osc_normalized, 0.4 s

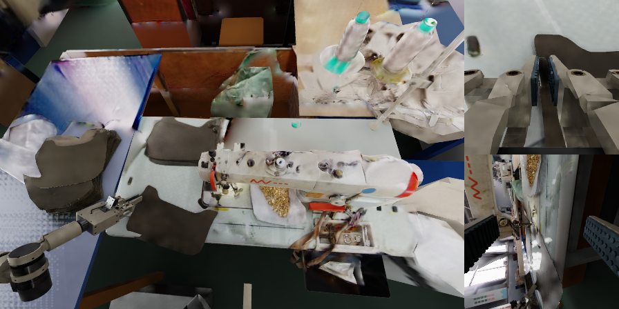R 231 -455 69, 95 0 -31, -31 1 -95, 76. L 471 -38 31, 58 -31 -75, -40 -91 7, 9. Camera 342 -453 747, 40 9 -91, 6 -100 -7

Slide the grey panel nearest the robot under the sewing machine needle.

[0.000, 0.000, 0.000, 0.000, 0.000, 0.000, -1.00, 0.163, -0.151, -0.064, -0.005, 0.009, 0.102, 1.00]
